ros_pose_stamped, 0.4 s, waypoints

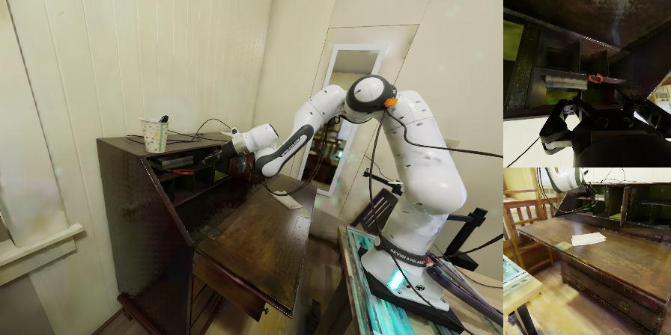R 779 37 194, 79 26 -55, -31 95 1, 78. Camera 354 587 435, 31 -89 -32, -91 -38 17
pose: {position: {x: 0.7792, y: 0.0369, z: 0.1944}, orientation: {x: -0.138, y: 0.870, z: 0.078, w: 0.468}}
gripper: {position: 0.0780}

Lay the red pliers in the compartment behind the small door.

pose: {position: {x: 0.8192, y: 0.0440, z: 0.1588}, orientation: {x: -0.255, y: 0.825, z: 0.152, w: 0.481}}
gripper: {position: 0.0782}
